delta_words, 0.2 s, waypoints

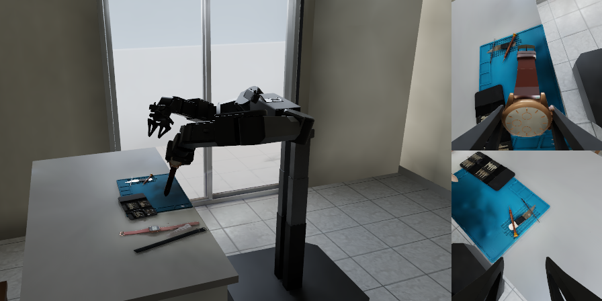R -318 632 1937, -32 70 -63, -89 0 45, 49. L -196 641 1637, -34 72 61, 94 30 17, 50. Base. Camera 805, 0 34 94, 100 0 0

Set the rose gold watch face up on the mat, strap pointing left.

R down 1 tipaway 0 open 1 L left 8 down 5 away 27 tipnear 1 ccw 1 tipright 4 close 6 B500500500
